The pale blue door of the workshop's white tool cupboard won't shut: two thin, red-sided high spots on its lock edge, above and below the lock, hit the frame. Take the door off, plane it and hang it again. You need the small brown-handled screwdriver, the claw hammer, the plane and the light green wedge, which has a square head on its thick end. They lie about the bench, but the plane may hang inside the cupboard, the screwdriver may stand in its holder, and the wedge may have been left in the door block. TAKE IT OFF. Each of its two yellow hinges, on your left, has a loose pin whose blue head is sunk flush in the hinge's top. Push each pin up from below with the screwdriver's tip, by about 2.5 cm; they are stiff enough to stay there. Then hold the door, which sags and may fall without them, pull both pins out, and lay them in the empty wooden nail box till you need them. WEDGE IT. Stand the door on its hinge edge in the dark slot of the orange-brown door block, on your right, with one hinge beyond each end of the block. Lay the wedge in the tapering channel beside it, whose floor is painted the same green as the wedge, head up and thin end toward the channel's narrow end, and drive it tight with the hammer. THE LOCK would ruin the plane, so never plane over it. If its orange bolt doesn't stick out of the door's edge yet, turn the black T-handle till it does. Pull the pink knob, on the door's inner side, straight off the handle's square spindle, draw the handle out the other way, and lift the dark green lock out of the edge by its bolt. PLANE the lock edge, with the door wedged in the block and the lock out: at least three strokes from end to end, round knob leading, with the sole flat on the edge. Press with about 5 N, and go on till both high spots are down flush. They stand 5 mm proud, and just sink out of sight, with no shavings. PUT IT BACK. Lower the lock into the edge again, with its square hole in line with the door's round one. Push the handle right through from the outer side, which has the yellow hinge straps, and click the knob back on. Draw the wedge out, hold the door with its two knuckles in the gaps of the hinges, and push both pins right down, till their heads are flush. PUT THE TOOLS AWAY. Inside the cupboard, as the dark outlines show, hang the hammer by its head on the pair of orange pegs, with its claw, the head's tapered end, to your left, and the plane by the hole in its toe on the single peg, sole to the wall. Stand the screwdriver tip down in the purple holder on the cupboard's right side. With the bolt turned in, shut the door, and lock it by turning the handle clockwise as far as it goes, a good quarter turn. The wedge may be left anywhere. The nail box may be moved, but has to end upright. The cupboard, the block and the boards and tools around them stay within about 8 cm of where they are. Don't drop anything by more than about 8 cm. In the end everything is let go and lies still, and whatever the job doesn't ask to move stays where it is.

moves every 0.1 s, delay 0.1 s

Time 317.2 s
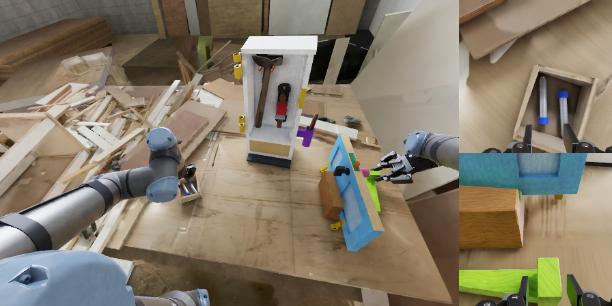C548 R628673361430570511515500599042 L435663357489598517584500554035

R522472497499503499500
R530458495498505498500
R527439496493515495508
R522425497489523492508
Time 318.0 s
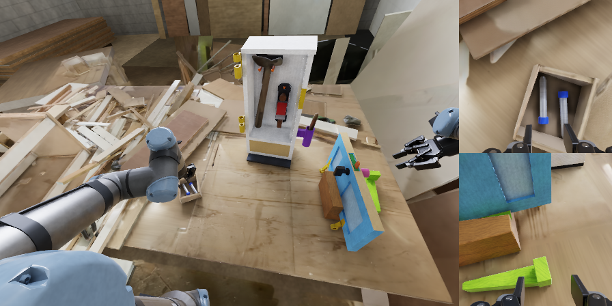C548 R637649360440578518539510591050 L435663357489598517584500554035

R484411492479547484500
R474416487478549483500
R457432479478549483500
R444445472478549483500
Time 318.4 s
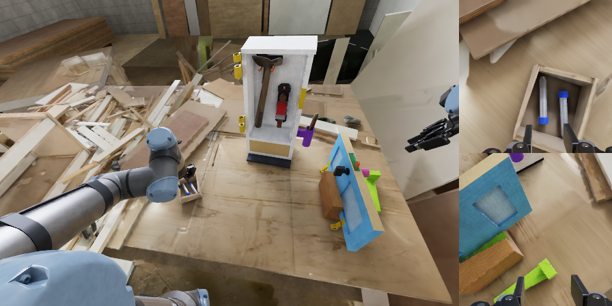C548 R634627359459589521572517568050 L435663357489598517584500554035

R432464465480546484500
R424479461481543485500
R419492459483539486500
R416501457484535487500
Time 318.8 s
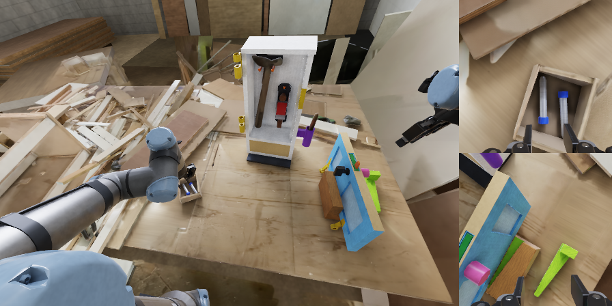C548 R619617351480597516594514532050 L435663357489598517584500554035

R415507457485533488500
R415510456486532489500
R425510461488528490500
R435509466489524491500
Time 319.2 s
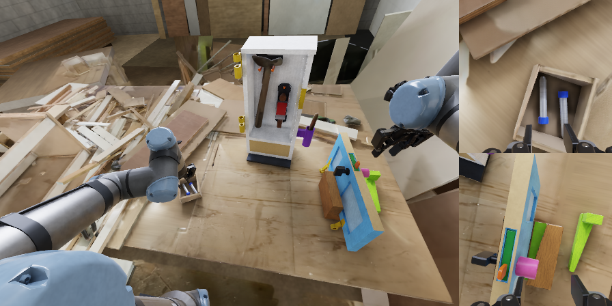C548 R599618341493600507600507503050 L435663357489598517584500554035

R455507476493516494500
R472504485495510496500
R485503491498506498500
R492501496499503499500
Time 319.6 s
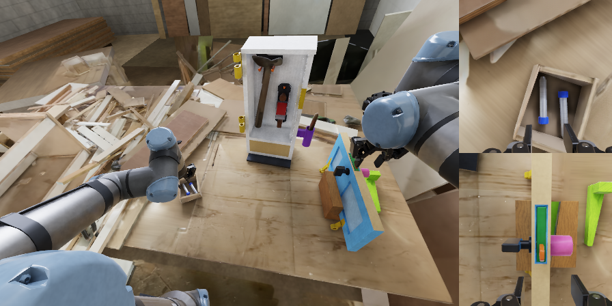C548 R587619335499600501599501487050 L435663357489598517584500554035

R496501498
R498501499
hold
hold
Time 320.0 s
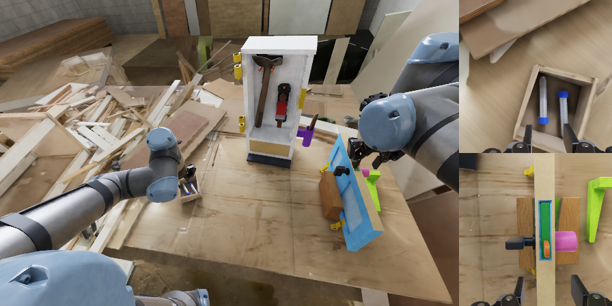C548 R585620334500600500599500485050 L435663357489598517584500554035

hold
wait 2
R501510501
R502521501
R502533500
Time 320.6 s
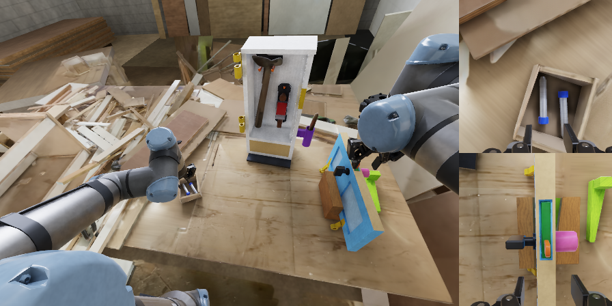C548 R585620334500600500599500485050 L435663357489598517584500554035

R502543500
R501548500
R501551500
R501545500
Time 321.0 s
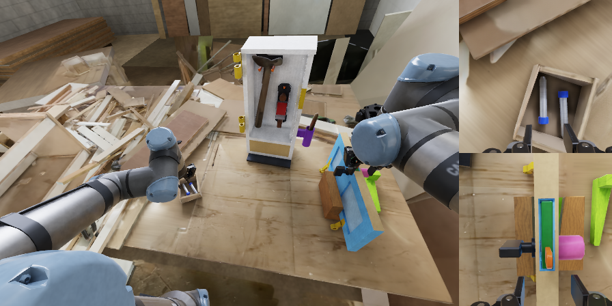C548 R585629334500600500599500485050 L435663357489598517584500554035

R500539500
R500528500
R500518500
R500510500499499500460
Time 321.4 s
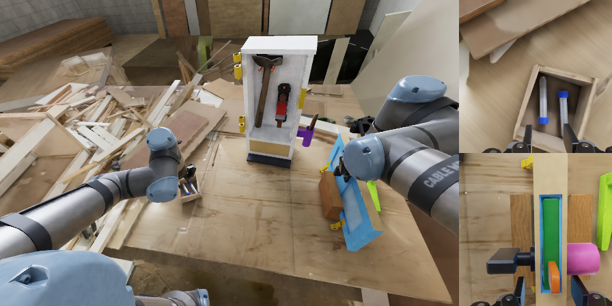C548 R585638334500600500599500485050 L435663357489598517584500554035

R500506500499499500460
R500503500500499500460
hold
R500501500500500500462
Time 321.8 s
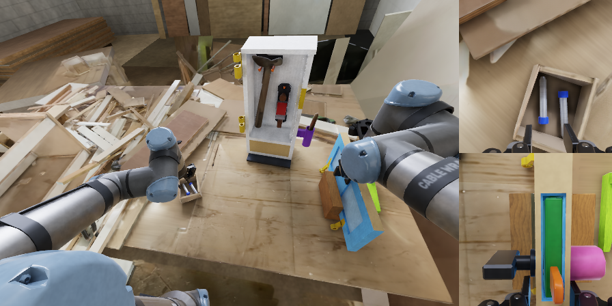C548 R585640334500600500599500486032 L435663357489598517584500554035

R500500500500500500476
R500500499500500500475
R500500499500500500475
R500493499
R501486499
R501472499
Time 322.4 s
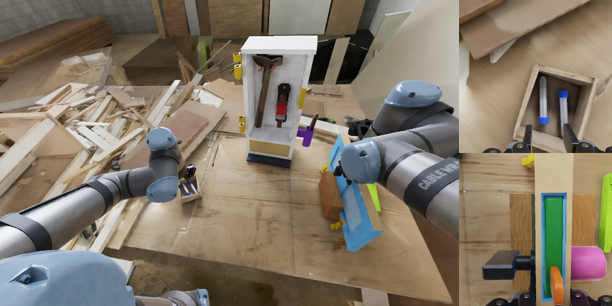C548 R585641334500600500599500486026 L435663357489598517584500554035

R500458500
R500448501
R500442501
R500433500
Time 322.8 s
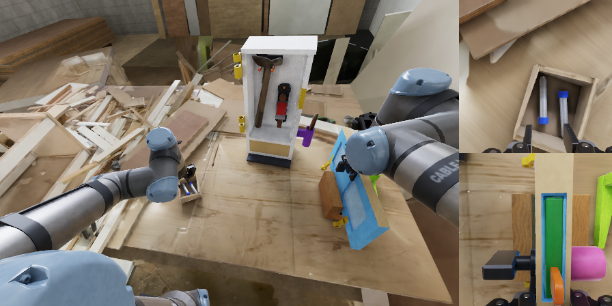C548 R586633334500600500599500486026 L435663357489598517584500554035

R500426500
R498423493510499499490
R496423486519498498490
R494436479529497498490
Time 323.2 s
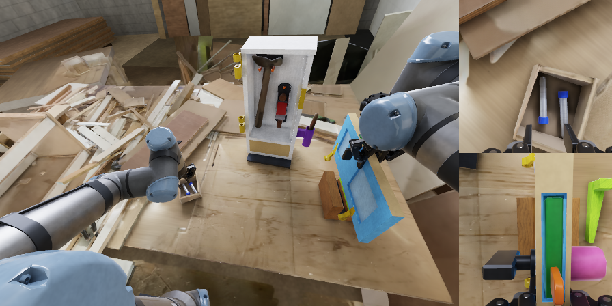C548 R585617334500600502599500486026 L435663357489598517584500554035

R493450474536497497490
R492464472540496497490
R491473470542496497490
R491478470543496497490
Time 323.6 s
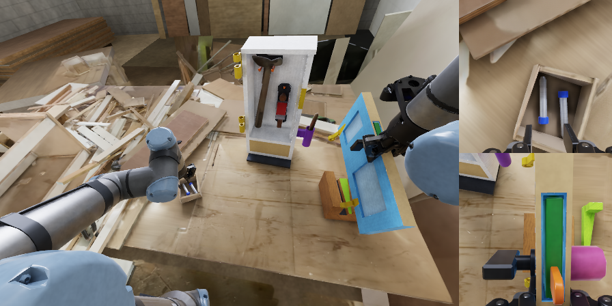C548 R584604328502596528599501490026 L435663357489598517584500554035

R491480469543496497490
R490482471543495498490
R489483473543495498490
R484486480543494499490
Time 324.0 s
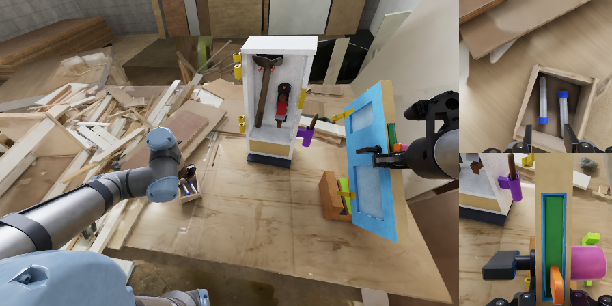C548 R581599321503580560600500494026 L435663357489598517584500554035

R480488487543492500490
R469494503542489502490
R460498517539487503490
R464501520531489504490
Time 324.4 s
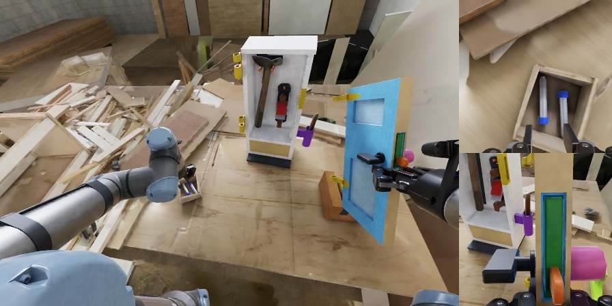C548 R576597317499555584600500501026 L435663357489598517584500554035

R463505525523489504490
R470506525517491503490
R466509532514490503490
R471509531512491502490
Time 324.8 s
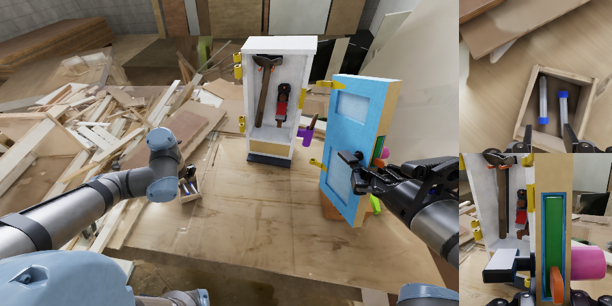C548 R567598323489535593599502511026 L435663357489598517584500554035

R464512539513489503490
R471510533511491502490
R463513541512488503490
R456516549514486503490
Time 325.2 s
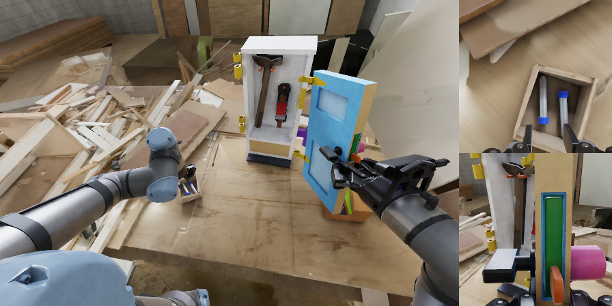C548 R559601331481526595598502519026 L435663357489598517584500554035

R448518557515484503490
R442520564517482504490
R440522567518481504490
R446521560516483504490
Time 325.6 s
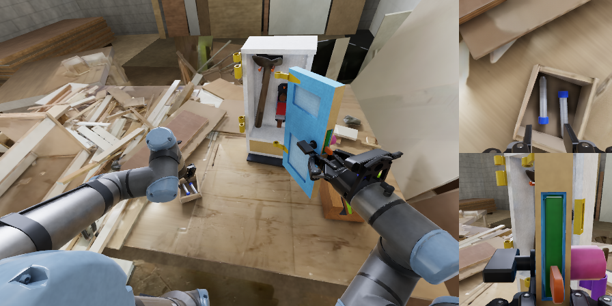C548 R546604344468515594595502532026 L435663357489598517584500554035

R453519552514486503490
R468514536510490502490
R480509523507494502490
R489504513504497501490
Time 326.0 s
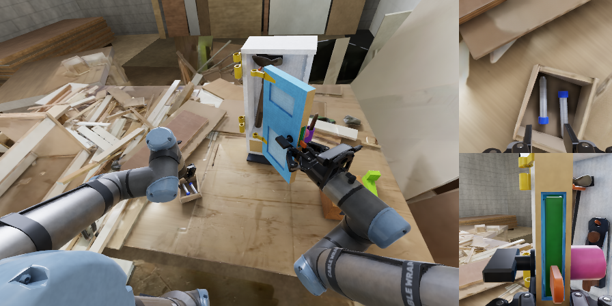C548 R535609357456503590590500544026 L435663357489598517584500554035

R495501506
R498499503
R499498502
R499498501
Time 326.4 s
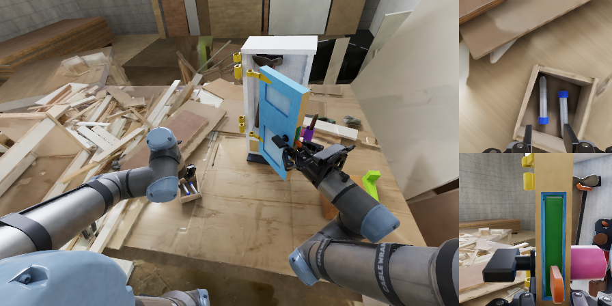C548 R533610359455501589589500545026 L435663357489598517584500554035

hold
hold
hold
hold
L501509499499500503486
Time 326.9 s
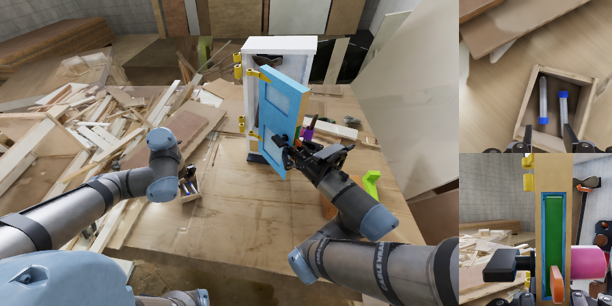C548 R533610359455500589589500545026 L435663357489598517584500554035

L503518497497500505486
L504526496496501508486
L505532495494501509490
L504526496495501508495
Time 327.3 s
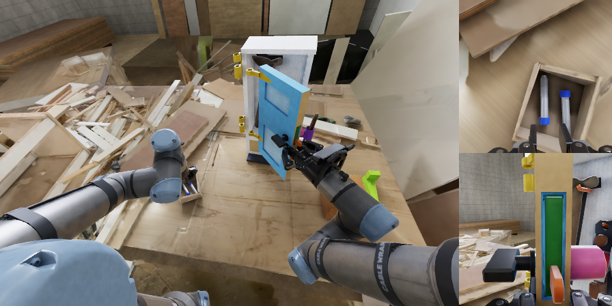C548 R532610359455500589589500545026 L436666357486598516584504554024

L503519497497501505500
L501514499498500503500
L500512500
L498516501
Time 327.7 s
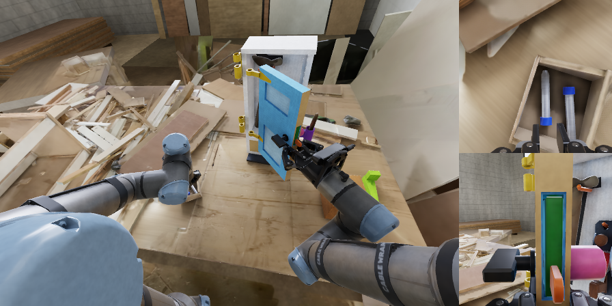C548 R532610359455500589589500545026 L436672356481597513584510553021

L497520502
L496523502
L495525503
L495523502
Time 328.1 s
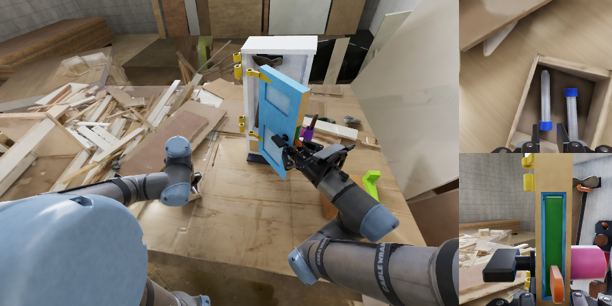C548 R532610359455500589589500545026 L436676356480597512584510553021

L495521502
L497515501
L498510501
L499506500
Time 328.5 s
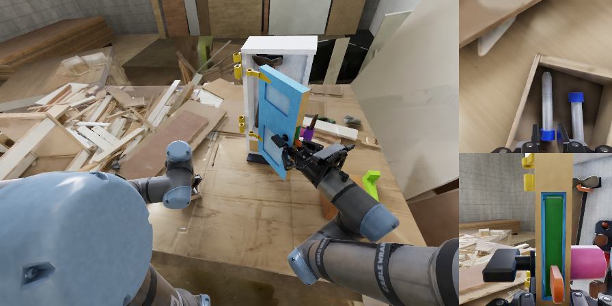C548 R532610359455500589589500545026 L435681357480597512584510553021

L499503500
hold
hold
hold
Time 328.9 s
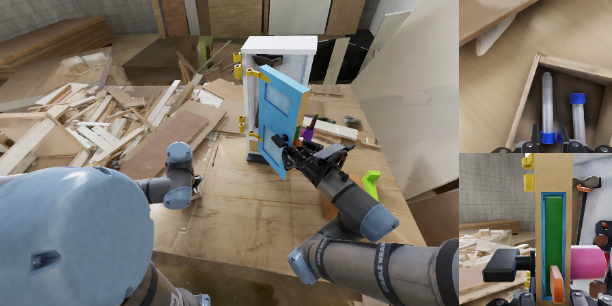C548 R532610359455500589589500545026 L435682357480597512584510553021

L500501500500500500479
L500500500500500500479
L500500500500500500479
hold
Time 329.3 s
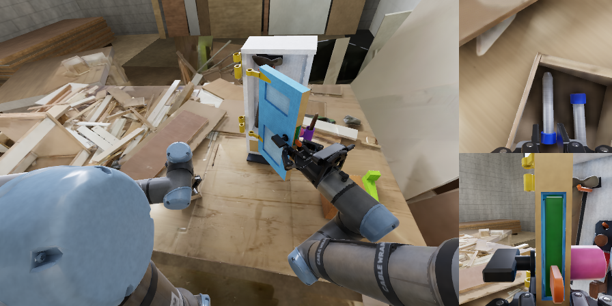C548 R532610359455500589589500545026 L435682357480597512584510553018

L500500500500500500485
L500500500500500500485
L500500500500500500485
hold
L502491499
L504482497
L508464496
L511448495
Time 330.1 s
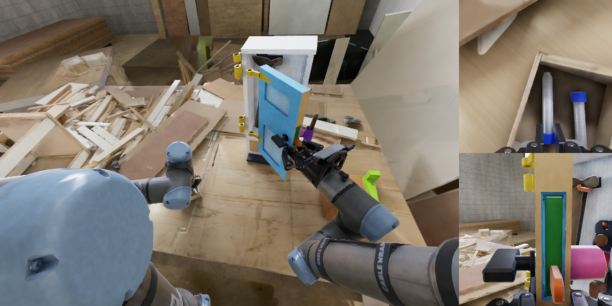C548 R532610359455500589589500545026 L435680356480597512584510553015

L517438499499496495490
L522432504498492490490
L531431515496484480490
L538432525494478471490
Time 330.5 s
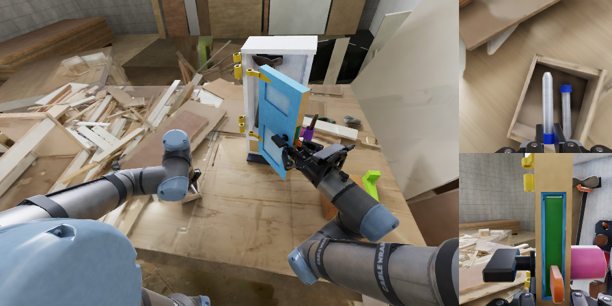C548 R532610359455500589589500545026 L438667356483598511583508555015

R499500503 L543434533492472464490
R498500505 L546436539491468460490
R495500510 L547437542491466458490
R493500513 L548438544490465457490
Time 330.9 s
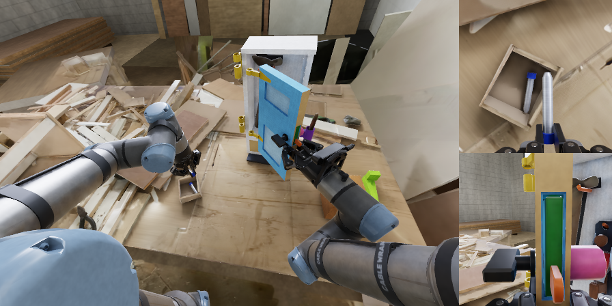C548 R532610360455500589589500545026 L448652363509599504569491571015

R491499516 L548438546490465456490
R490499518500499500490 L548438547490465456490
R490499519 L547438547490465455490
R490499520 L547438548490465455490
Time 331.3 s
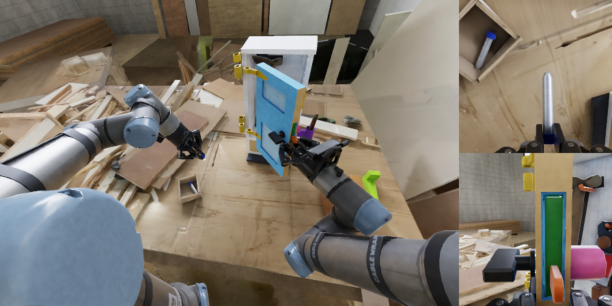C548 R530609363455500589589500545026 L460638374543590505540477589015

R491500518 L546438548490465455490
R492500516 L546438548489465455490
R494500511 L545438548489465455490
R496500507 L545438548490465455490
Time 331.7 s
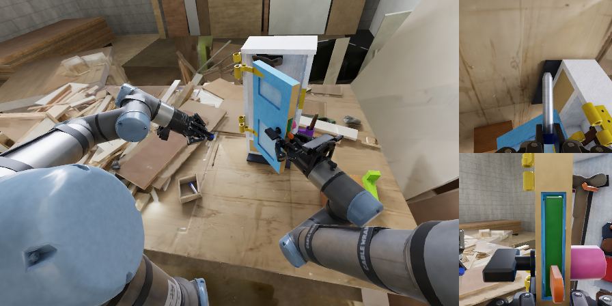C548 R528609367454500589589500546026 L471624386570569515502476597015

R498500504 L548441548490467456490
R499500502 L547446546491470460490
L541457534492477467490
L547470532494483475490
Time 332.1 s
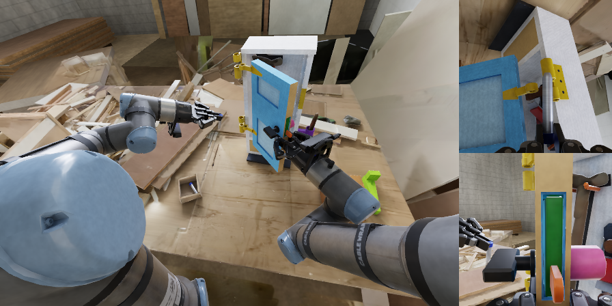C548 R528609369454500589589500546026 L481610398583544534468488594015

L553481532496488481490
L552492528497493488490
L548497526499496493490
L535500518499498496490
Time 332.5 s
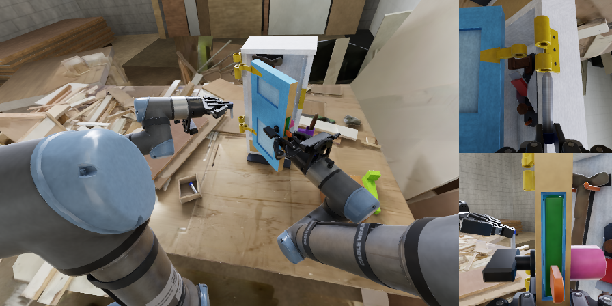C548 R527609369454500589589500546026 L493605406585531542456499590015

L523501512
L513501507
L506500503
L503500502
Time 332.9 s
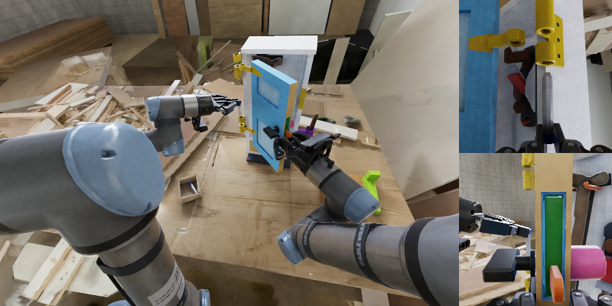C548 R527609369454500589589500546026 L499605410585529543455501589015

hold
hold
hold
hold
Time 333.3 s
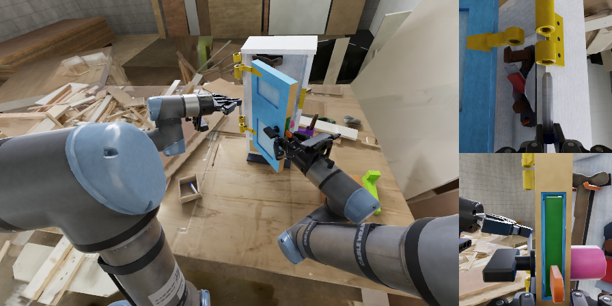C548 R528609369454500589589500546026 L500605410585529543455501589015

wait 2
R498500503501500500490
R496500506
R496500507
R496502506
R498502504
R497502505
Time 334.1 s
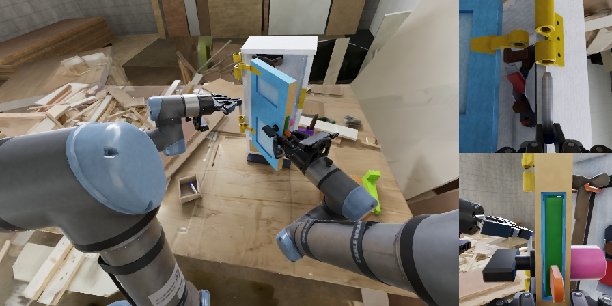C548 R527609370454499589589499546026 L500605410585529543455501589015

R497502506
R497502506
R496503507
R496503507
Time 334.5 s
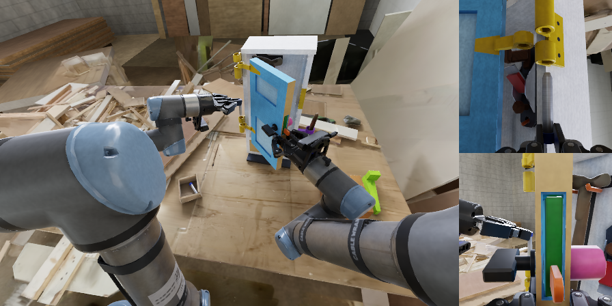C548 R526609371454499589589499546026 L500605410585529543455501589015

R496503507
R496502507
R496501507
R497502506
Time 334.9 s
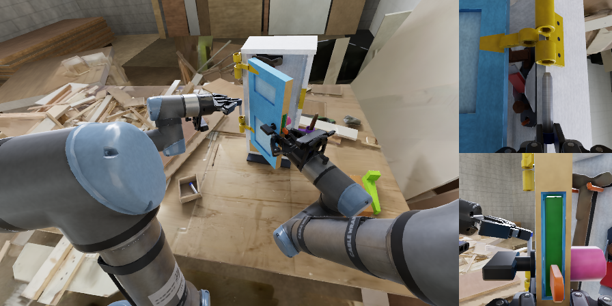C548 R525609372454499589589499546026 L500605410585529543455501589015

R497502506
R497502505
R498502505
R498502505
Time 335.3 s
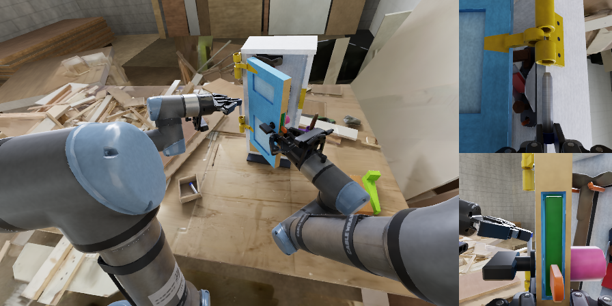C548 R525609374454499589589499546026 L500605410585529543455501589015

R498502505
R498502505
R498503505
R497503504
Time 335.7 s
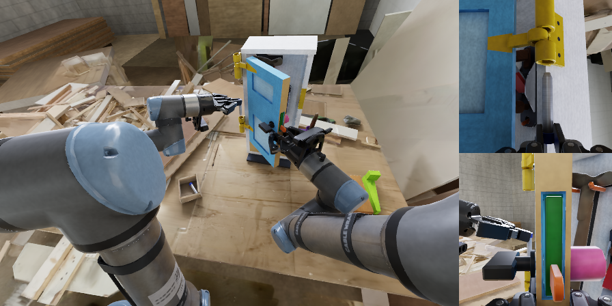C548 R524609375454499589589499546026 L500605410585529543455501589015

R497503504
R497502504
R497502504
R498502504
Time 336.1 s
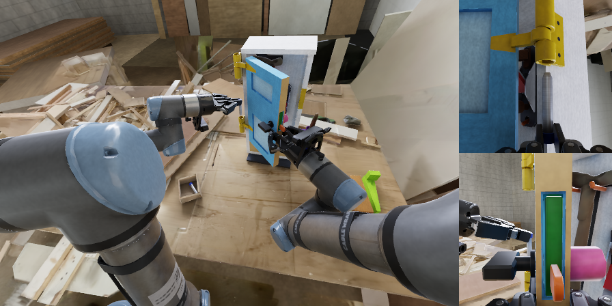C548 R524609375454499589589499546026 L500605410585529543455501589015

R498502503
R499503502
R499503501
R499503501
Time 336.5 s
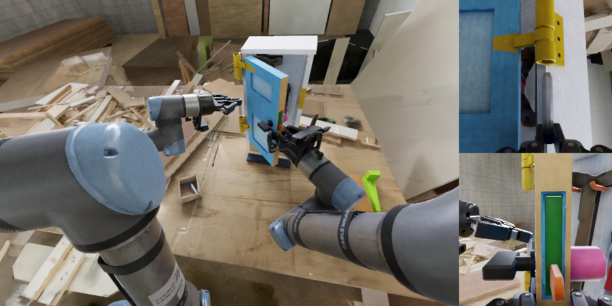C548 R524609376454499589589499546026 L500605410585529543455501589015

R499502501
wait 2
L500503499
L500507499
L500507499
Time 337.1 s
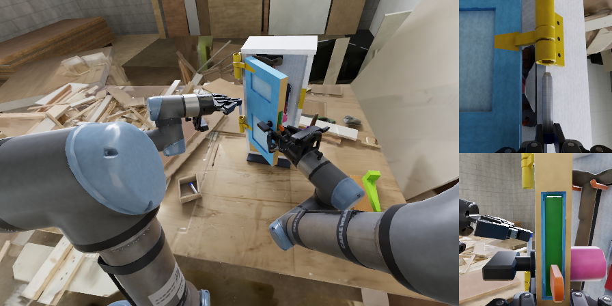C548 R523609376454499589589499546026 L500605410585529543455500589015

L500507499
L500509499
L500511499
L500513499
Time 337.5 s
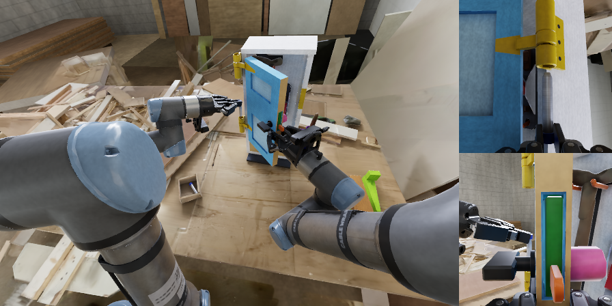C548 R523609376454499589589499546026 L500606410585529543455500589015

L500514500
L500514500
L500514500
L500514500
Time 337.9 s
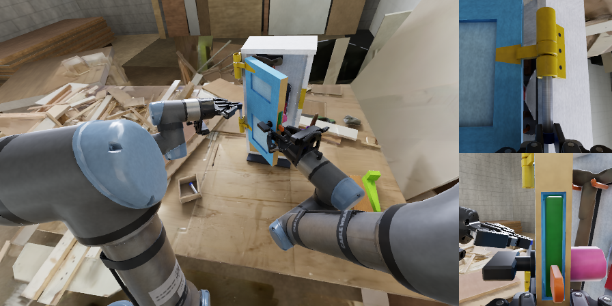C548 R523609376454499589589499546026 L500609410585529543455500589015

L500514500
L500513500
L500512500
L500511500
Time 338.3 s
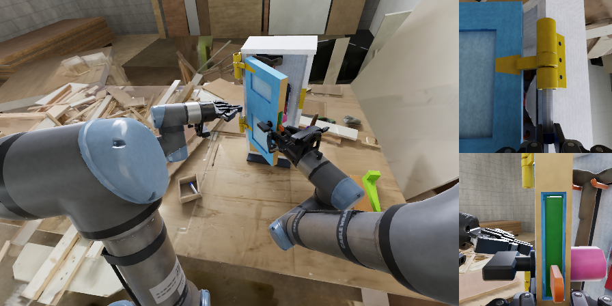C548 R523609376454500589589499546026 L500613410585529543455500589015

L500511500
L500510500
L500509500
L500508500
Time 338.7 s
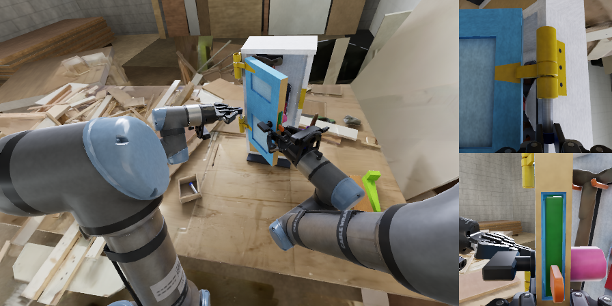C548 R523610376454500589589499546026 L500615410585529543455500589015

L500508500
L499507500
L499506500
L500506500
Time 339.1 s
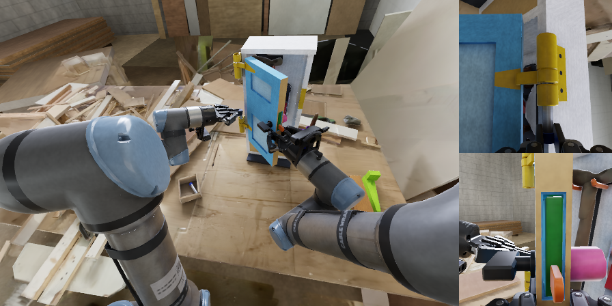C548 R523609376454499589589499546026 L500617410585529543455500589015

L499505500
L500505500
L500505500
L500505500
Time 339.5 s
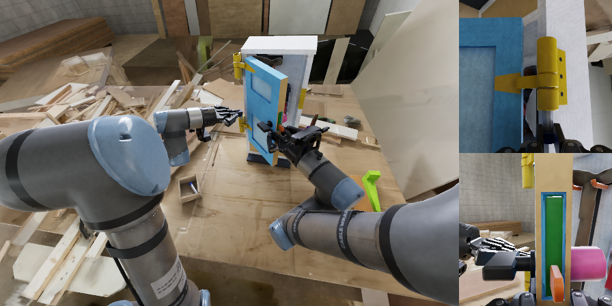C548 R523609376454499589589499546026 L500618410585529543455500589015

L499505500
L499505500
L499505500
L500505500
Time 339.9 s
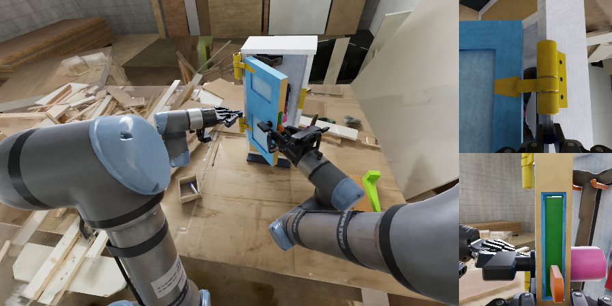C548 R523609376454499589589499546026 L500619410585529543455500589015

L500505501
L500505501
L500504501
L500502500
